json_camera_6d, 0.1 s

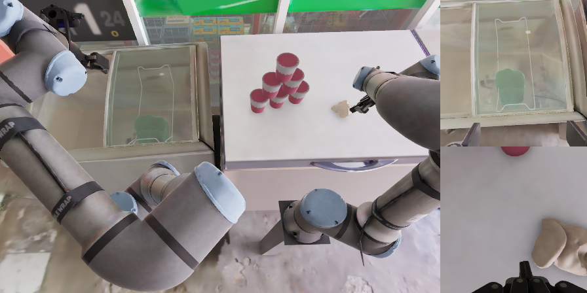R 559 -155 1023, -32 30 90, 61 -66 44, 0. L -385 -226 730, 0 2 100, 100 -3 0, 88. Camera 938, -2 -48 -88
{"right": {"position": [0.559, -0.155, 1.023], "rotation": [-0.723, -0.690, -0.026, 0.613, -0.659, 0.436], "gripper": 0.000}, "left": {"position": [-0.385, -0.226, 0.730], "rotation": [-0.029, -0.999, 0.019, 1.000, -0.029, -0.003], "gripper": 0.088}}

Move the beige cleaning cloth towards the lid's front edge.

{"right": {"position": [0.609, -0.172, 1.010], "rotation": [-0.524, -0.850, 0.057, 0.829, -0.493, 0.265], "gripper": 0.000}, "left": {"position": [-0.385, -0.226, 0.730], "rotation": [-0.029, -0.999, 0.019, 1.000, -0.029, -0.003], "gripper": 0.088}}
